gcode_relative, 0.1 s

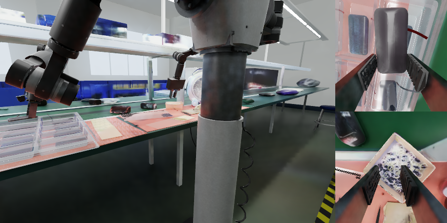R 545 -208 96, 35 0 -94, 0 -100 0, 32. L 543 613 78, -5 25 -97, 99 15 -1, 46. Camera -361 573 237, 76 -61 -21, -63 -78 0

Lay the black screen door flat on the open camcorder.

T1 G91 G1 X0.0 Y0.0 Z0.0 A0.0 B0.0 C0.0 S31.7
T2 G91 G1 X0.4 Y-0.1 Z0.4 A0.0 B0.0 C0.0 S0.7
